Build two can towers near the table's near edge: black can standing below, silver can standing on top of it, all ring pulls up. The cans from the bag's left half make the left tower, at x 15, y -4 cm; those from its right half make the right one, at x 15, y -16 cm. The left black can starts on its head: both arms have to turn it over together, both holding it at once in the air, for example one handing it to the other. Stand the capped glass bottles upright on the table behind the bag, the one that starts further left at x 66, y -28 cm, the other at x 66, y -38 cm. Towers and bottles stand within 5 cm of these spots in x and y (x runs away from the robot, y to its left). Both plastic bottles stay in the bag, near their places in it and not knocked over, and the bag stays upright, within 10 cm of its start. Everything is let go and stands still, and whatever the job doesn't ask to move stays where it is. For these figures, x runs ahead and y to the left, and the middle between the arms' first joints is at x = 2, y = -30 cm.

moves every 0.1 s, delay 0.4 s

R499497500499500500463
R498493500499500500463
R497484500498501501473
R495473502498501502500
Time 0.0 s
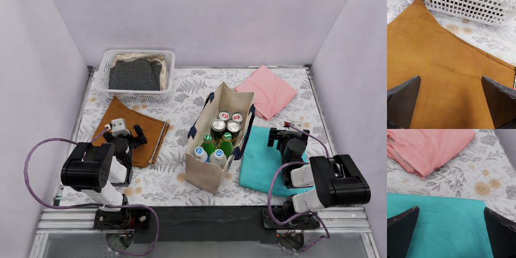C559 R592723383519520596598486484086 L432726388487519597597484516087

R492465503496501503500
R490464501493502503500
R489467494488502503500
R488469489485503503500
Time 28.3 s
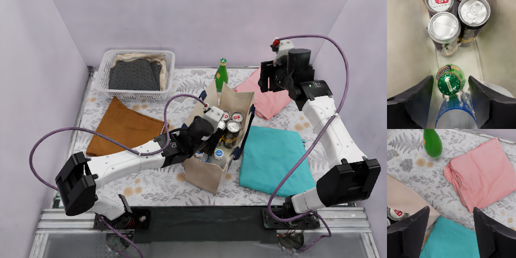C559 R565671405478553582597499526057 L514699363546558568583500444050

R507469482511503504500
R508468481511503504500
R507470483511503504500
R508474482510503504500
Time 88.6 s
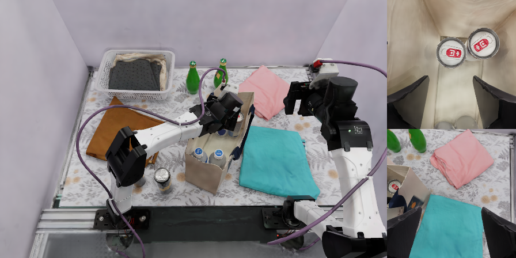C559 R581658376491543590599500511079 L526701386523565572594503467063

R500502499 L497481506506499497500
R500502499 L497482505505499497500
R500502499 L497481505505498497500
R500502499 L497481505505498497500
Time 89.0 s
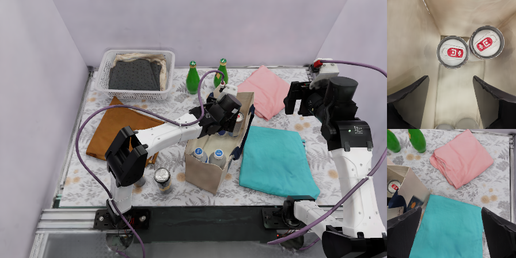C559 R581658376491543590599500510079 L526704386524565572594503467063

R500502499 L497482505505498497500
R500502499 L497487504504498498500
R500502499 L497494504
L497502502
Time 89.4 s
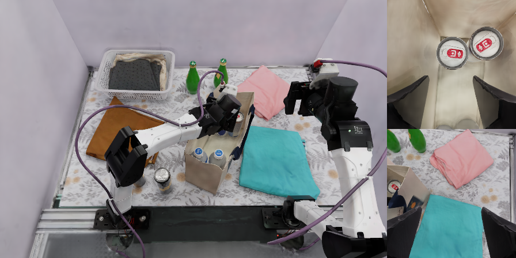C559 R581658376491543590599500510079 L526704386524564573594502467063

L497505501
L498506500
L499505500
L499505500
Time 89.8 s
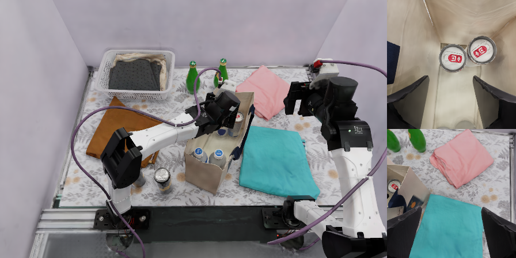C559 R581658376491543590599500510079 L526698388526560576595500468063

L500504500
L500504500
L500505500
L500504500
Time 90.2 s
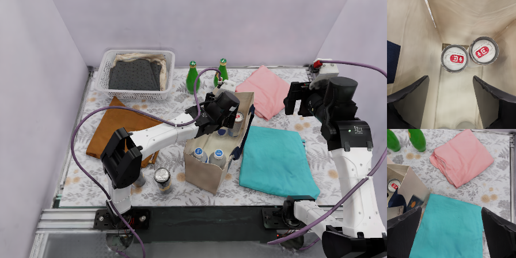C559 R581658376491544590599500510079 L525698388525560576595500468063

L500504500
L500504500
L500504500
L500504500
L500504500
L500502499
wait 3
L501507501500502500500
L503514502501503500500
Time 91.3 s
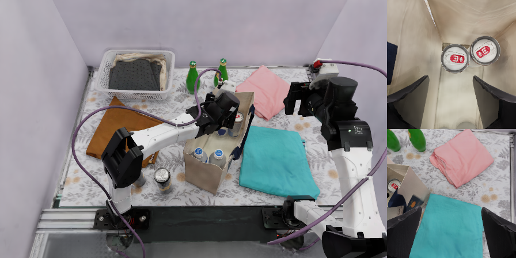C559 R581658376491544590599500510079 L525699388525560576595501468063

L504521504502504500500
L506525505503504498500
L508523508503504497500
L509520510502503497500
L509511511502502496500
L508507513502501496500
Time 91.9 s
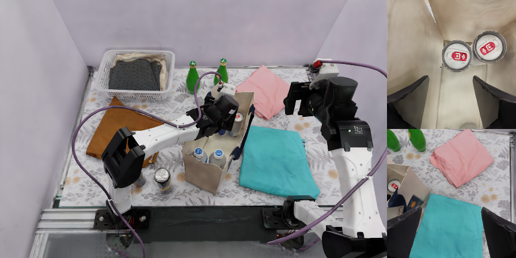C559 R581658376491544590599500510079 L524704388524561576594503467063

L507505513501501497500
L507505513501501497500
L506504512
L506498513501501497500
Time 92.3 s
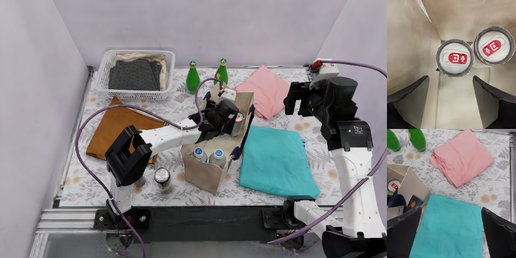C559 R581658376491544590599500510079 L526711389526560576594503465062

L506494514502500497500
L506492516502500497500
L506491518502500497500
L505491516502500497500
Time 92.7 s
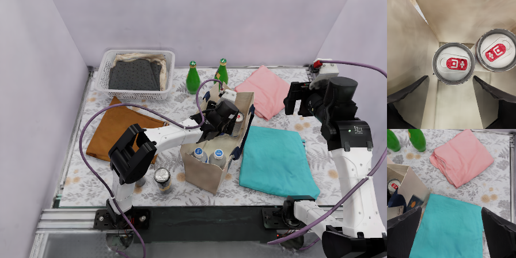C559 R581658376491544590599500510079 L527714391526561575594503465062

L503490513502500497500
L502490510502500498500
L502490509502500498500
L502490509502500498500
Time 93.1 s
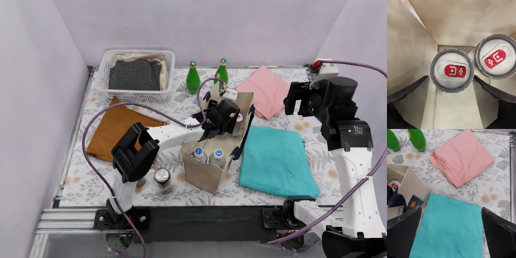C559 R581658376491544590599500510079 L528715393527561575593502464062

L501490509502500498500
L501491508502500498500
L500493506
L500495504
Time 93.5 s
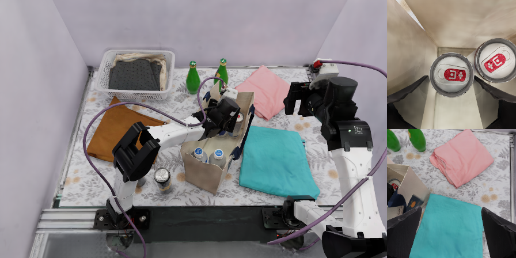C559 R581658376491544590599500510079 L529715394527561575593502464062

L500496503
L501496502
L501496502
L501497502
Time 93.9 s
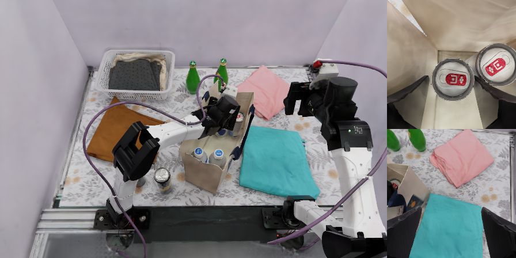C559 R581658376491544589599500510079 L529714395528560575593501464062

L500497502
L500498501
hold
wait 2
R500500500500500500482 L499500500500499500460
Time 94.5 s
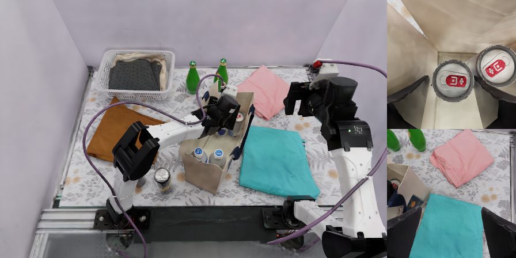C559 R581658376491544589599500510079 L529713396529559575593501464062

R500500500500500500482 L499500500500499500460
R500500500500500500487 L499500499500499500460
L501500498500500500460
L501501498500500500460
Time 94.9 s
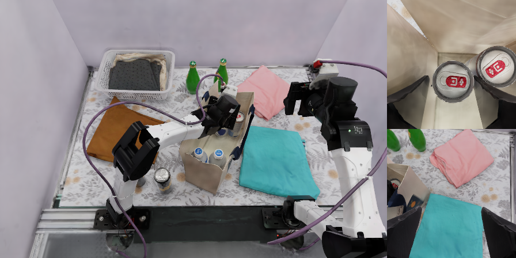C559 R581658376491544589599500510077 L529713396529559576593501464057

L501500498
L500491497
L500481496
L498467494
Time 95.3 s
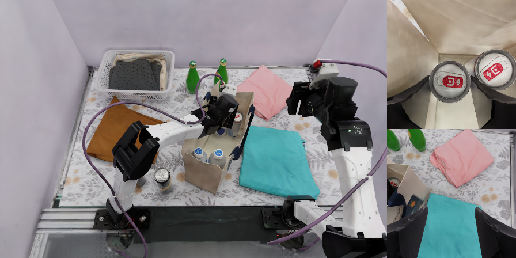C559 R581658376491544589599500510062 L529713396528559576593501464053

L498452493
L499445493
L500435493503500496490
L499429491503500496490
L499432491503500496490
L500431485503499494490
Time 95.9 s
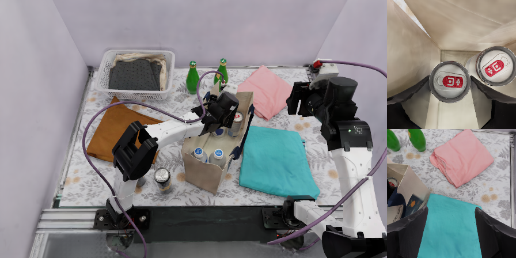C559 R581658376491544589599500510062 L528711396526562574593503464053

L500433478503499493490
L500444477502499493490
L501442474502498491490
L501440471502497489490
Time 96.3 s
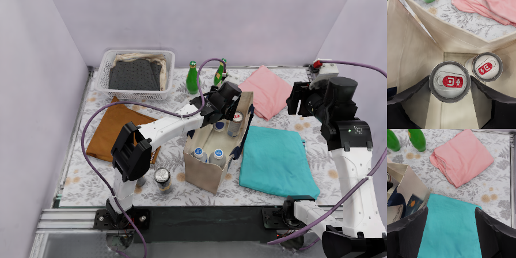C559 R581658376491544589599500510062 L527697396525562575594504465053

L500435469502495487490
L500444474502497488490
L496442474502496487490
L492443474502495487490
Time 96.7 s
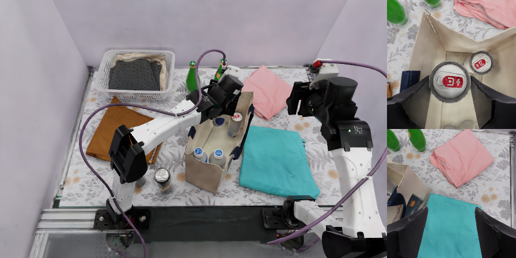C559 R581658376491544589599500510062 L526687393523561575595504468053

L489439472502494486490
L493448475503496488490
L490446475503496487490
L486445475503495487490
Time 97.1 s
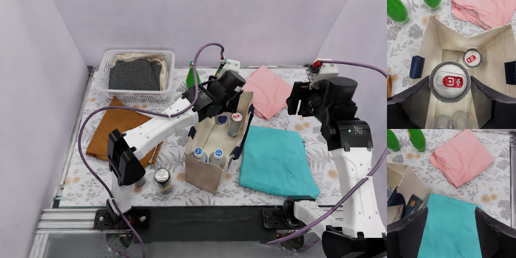C559 R581658376491544589599500510062 L525675388524560577596498472053

L483442474503494486490
L487450477503496487490
L483451476503496487490
L479451476503496488490
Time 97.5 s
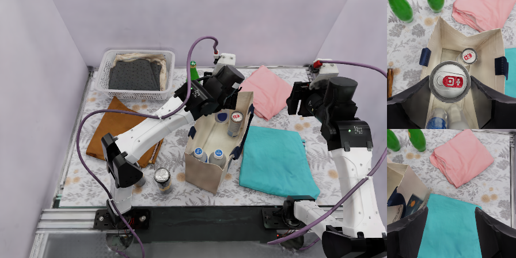C559 R581658376491544589599500510062 L523665384523558578597493477053

L476447475503495487490
L482455478503497488490
R495500502500502500500 L477457478504497489490
R491500503500504500500 L472461478503497491490
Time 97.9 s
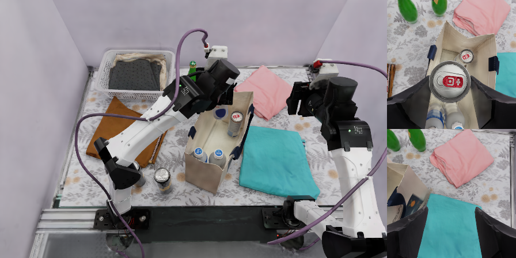C559 R581658376491544589599500510062 L518655380522555581597487482053

R488500505500505500500 L471462479503497491490
R481500508500509500500 L464461481503496492490
R478500512501514500500 L458466483503496493490
R478499514501515500500 L458471485503497495490
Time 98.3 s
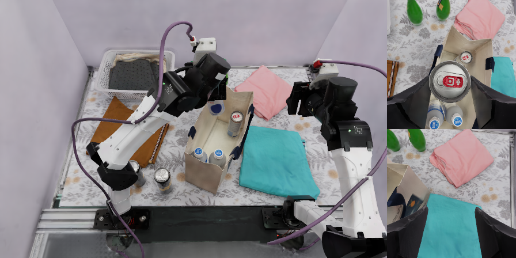C559 R580658376491544589599500510062 L512645377522552583597482486053

R478495516503519500500 L454479488503497497490
R480489518505523501500 L454487489502498500490
R476485518506523501500 L456495491501499503490
R473487518506525501500 L461501493501500503490
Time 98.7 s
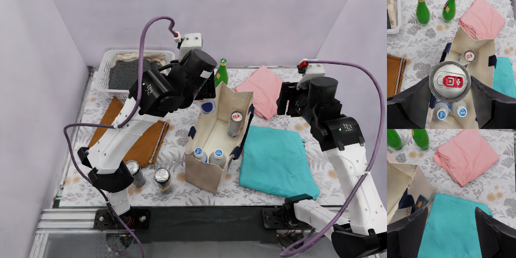C559 R574660376493546589600499508062 L505638373521551584597480488053

R473491517505527501500 L465508493500502504490
R474494514504526500500 L471511493499503503490
R476498512503526500500 L476512494501504501490
R479501510502526499500 L480515496502504500490
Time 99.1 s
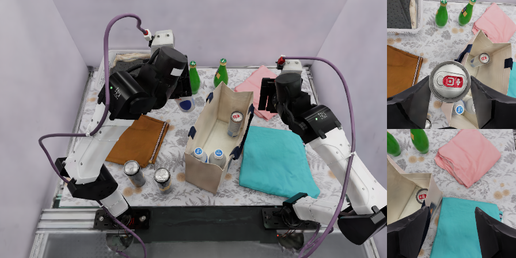C559 R561661381505546588600497495062 L486634371513549586598483495053

R479502509502525499500 L481521496501504500490
R481507506501523499500 L483522497501504500490
R485512502499521498500 L486522498502504499490
R489515500498519498500 L488525499502504499490
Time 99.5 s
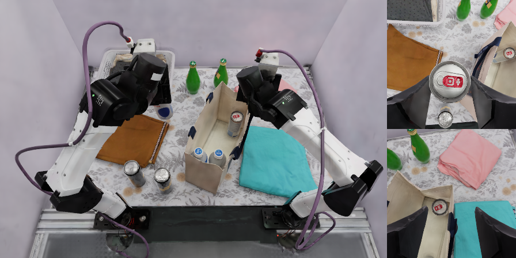C559 R548661387521545586597499477062 L471641369505554584600492499053

R498509497499514497500 L497515501503505497490
R502513494498512496500 L497515502503505497490
R504515493497510497500 L497517502503505498490
R500517496497510498500 L492527501502504499490
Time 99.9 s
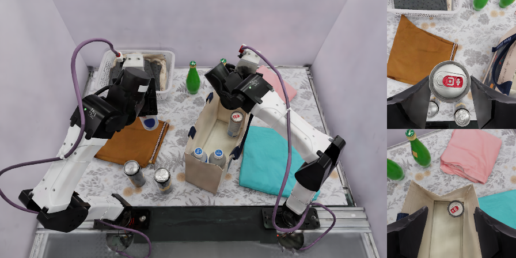C559 R538664391535547581591501459062 L460651367499557582600499501053

R501529496495508498500 L490530499501504500490
R504539493493505499500 L490528500501504499490
R506534492494503499500 L498517503502505498490
R507535492496502500500 L507506506503506497490
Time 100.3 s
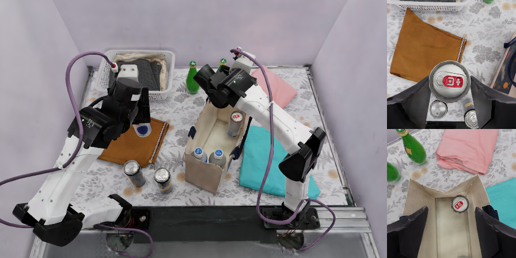C559 R536669392543551575586502449062 L454660365497559581600502502053

R507525495501501503500 L514497508504507496490
R508523495503501503500 L515495508505506495490
R506518497504501503500 L514496507504505495490
R504512500504501503500 L514497506503505495490
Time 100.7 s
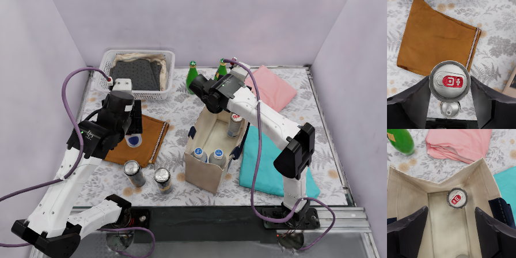C559 R536683391548555568584495445062 L446670363492561579600507505053

R503509501504501503500 L514497505503505495490
R504506500503501502500 L512497504503504496490
R505503499503501502500 L508498503502503497490
R506500499 L505498501
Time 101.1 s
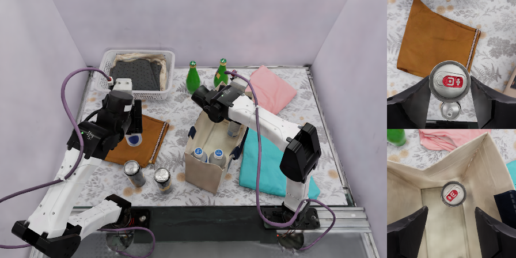C559 R537693389548556567584495445062 L447670364494560579600507503053

R507500498 L503498500
R507500498
R507501498
R507499498
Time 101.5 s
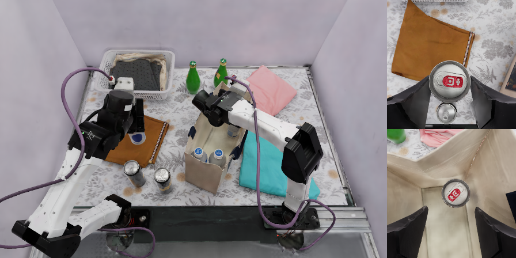C559 R537698389547556568584497445062 L449669365498559581600503500053

R507496499
R507494499
R507493498
R507493497
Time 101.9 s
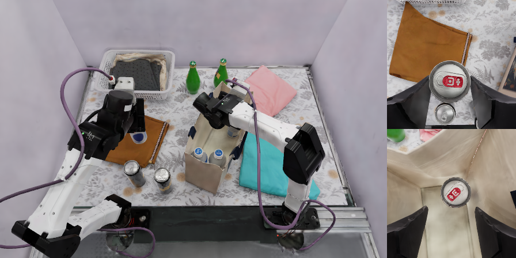C559 R537700389546556569584498445062 L450669365499558581600502499053

R507493497
R507494497
R507496497
R506499498
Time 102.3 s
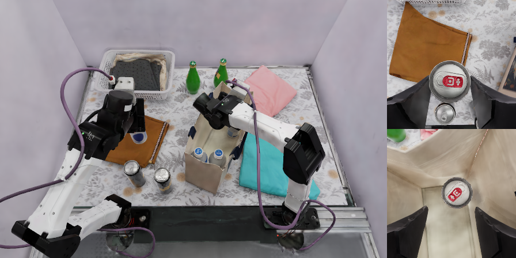C559 R537701389546556569584499445062 L450669365499558581600502499053

R504501498
R503501499
hold
hold
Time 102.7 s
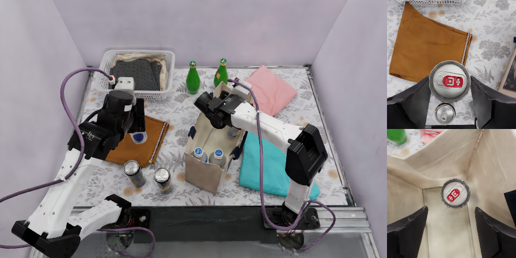C559 R538699389545556569584501445062 L450669365499558581600502499053

hold
hold
hold
hold
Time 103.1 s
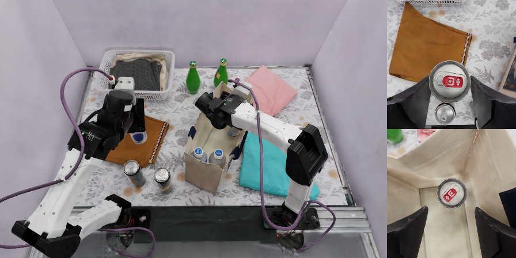C559 R539699388546556568583499445062 L450669365499558581600502499053

L497500490
L494500480
L491501470
L488503465
L486507463498497500490
L486511464497497501490
L487512465496496502490
